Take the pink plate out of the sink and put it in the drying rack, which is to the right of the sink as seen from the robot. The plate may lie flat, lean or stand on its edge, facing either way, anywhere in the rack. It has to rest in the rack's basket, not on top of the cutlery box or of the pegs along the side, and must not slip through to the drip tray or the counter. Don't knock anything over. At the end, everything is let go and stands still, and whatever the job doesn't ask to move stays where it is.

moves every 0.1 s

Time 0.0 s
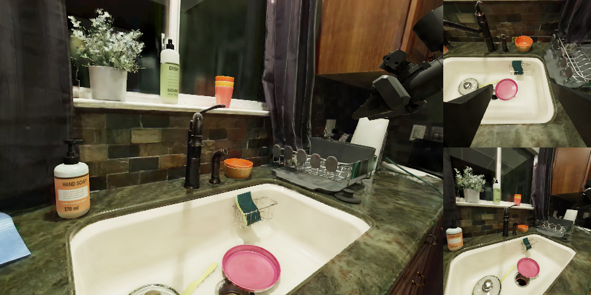C511 R583502377452561563579500561086

R493509501499500499500
R487517501
R477529502498501497491
R471538504498503496491
R464546504497503495494
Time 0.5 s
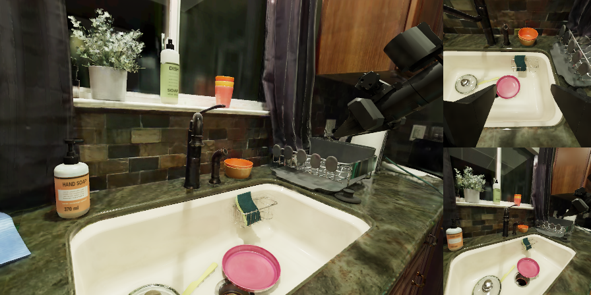C511 R573515377456566561580497560074

R461550504497503495494
R459552504496502495492
R459552505496502495495
R460552505497503495492
R460552504497503495500
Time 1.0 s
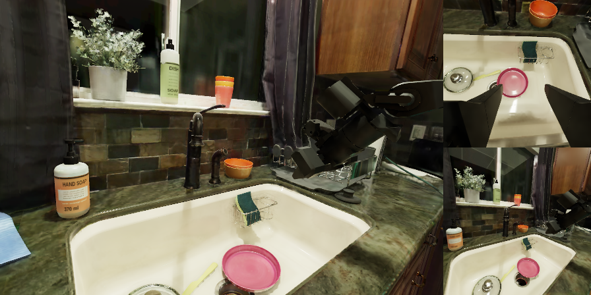C511 R553542379465573558581493558056

R459552504497502495491
R459551505496502496500
R459551505496503496491
R459551504497503495500
R461553505497502495492
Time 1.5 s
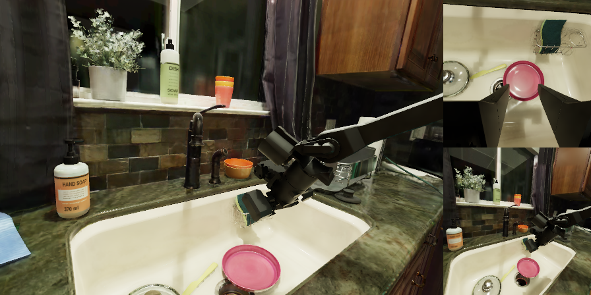C511 R532570380475580555583488555040

R463554506497502496500
R468556508497502497500
R472558510498503497500
R479556510498502497500
R484551510498501498500
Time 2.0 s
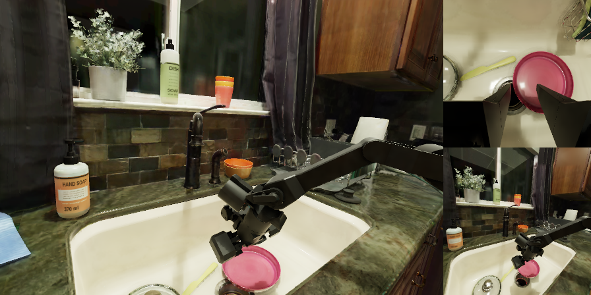C511 R519599384482584552583485553036

R488542508499501498500
R490534507
R493523505
R495514504499501500500
R497506502
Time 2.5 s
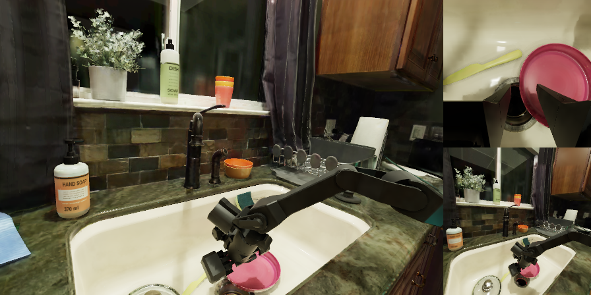C511 R516613386485585551583484553036

R498500501
hold
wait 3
R500505502500499500500
R500511503
R500518504501498500500
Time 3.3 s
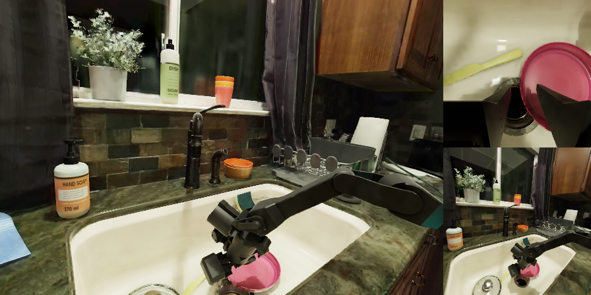C511 R516616387484585550583484553036

R499520505501497500500
R499522506
R500522505
R500518505
R501514504
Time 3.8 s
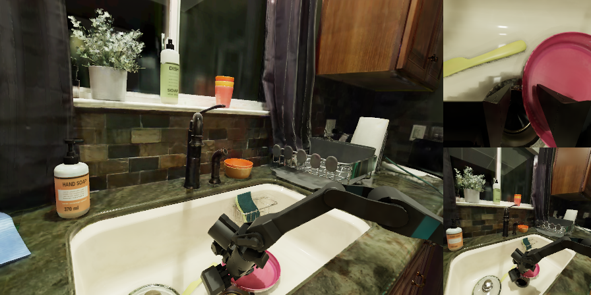C511 R516626389483585550582484555036

R501510502
R500506502
R499502501500499501464
R499500500500499501464
R500500499500499500479
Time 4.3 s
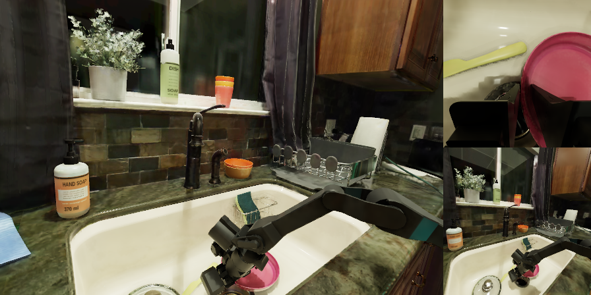C511 R515627390482584552582483555012

R502503499499500499488
R501503499499500500489
R501503499499500500489
R502503499
R502503500
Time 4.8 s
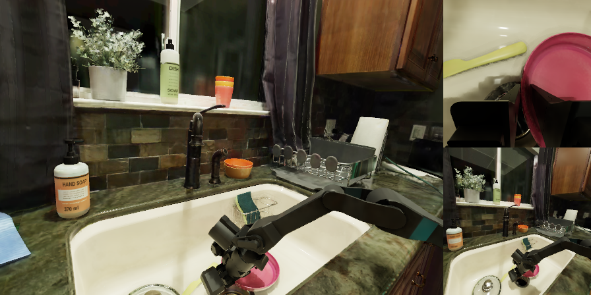C511 R515627390482584552582484555012

R502503499
R502502500
R502503499
R502503499
R502503499
R502503499
R502503500
R501502499
R504497496
R506492493
R511483488
R513475483
R519468477500500500491
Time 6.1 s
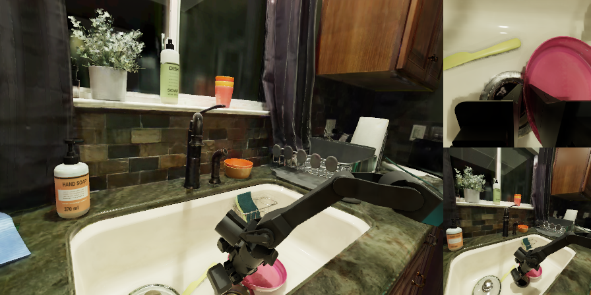C511 R521620385482585550582484556007

R524463473501500500493
R529454475502498500494
R532448480503498500500
R529444498503498500500
R525441513504497501500
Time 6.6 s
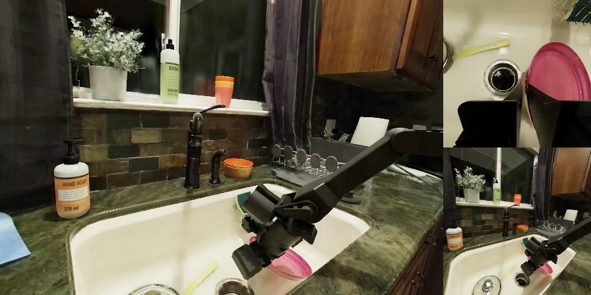C511 R534595377480583552580483557004

R523440523505496501496
R521441524505495500496
R519442525504496500496
R520441526504496500496
R520441526505496501496
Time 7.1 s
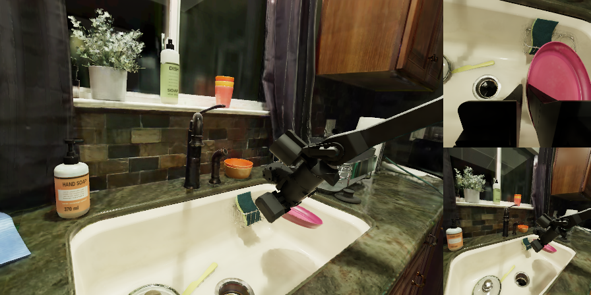C511 R544567390475579556576480562004

R520441526505496501496
R521441526505496500496
R521441526505496500496
R521441525505496500496
R521441526504496501496
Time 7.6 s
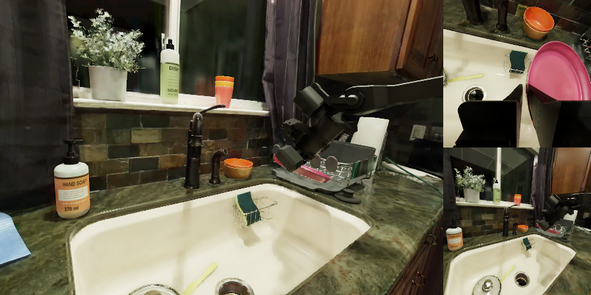C511 R553538404470574560572476565004

R522441526504496501496
R522442527505495500496
R531455532505496500496
R540467536505496500496
R547486539504497500496
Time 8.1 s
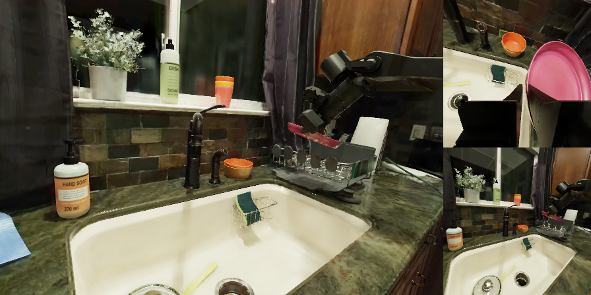C511 R569516420465569563568473568004

R550499539503497500496
R551508539503497500496
R551510539503497500496
R550512539503497500496
R550513539503497501496
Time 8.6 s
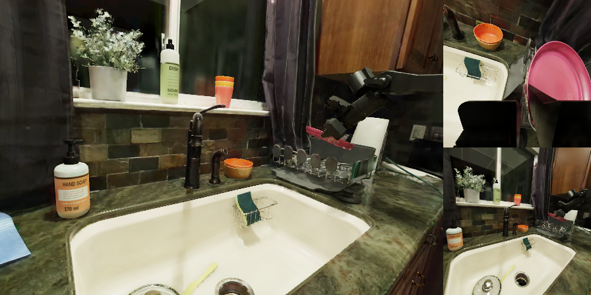C511 R594521440461567564565471570004

R544517535503497500496
R538519532503498500496
R527518525503498500496
R522517520
R515512514
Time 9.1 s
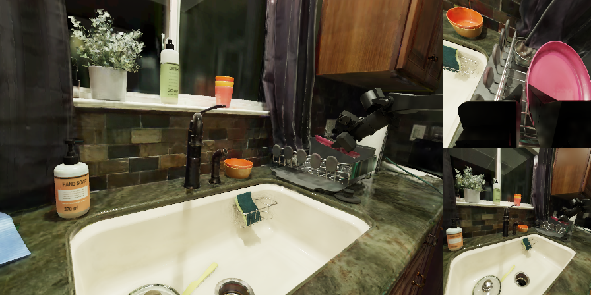C511 R611531454459564564564470571004

R510508510501499500496
R504502504
R502499501
hold
R500497500
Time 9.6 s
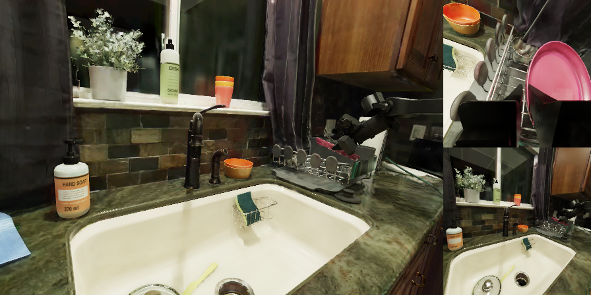C511 R612533455458564564563470571004

R499497500
R500497500
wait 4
R500504502500500499496
R500508504500499498496
R500513505499499497496
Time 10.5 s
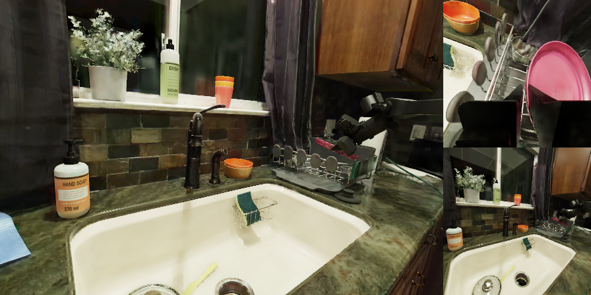C511 R612535456458564564562468572004

R499517505498499497496
R499516504497500498496
R500513503
R500509502
R501508501499500500496
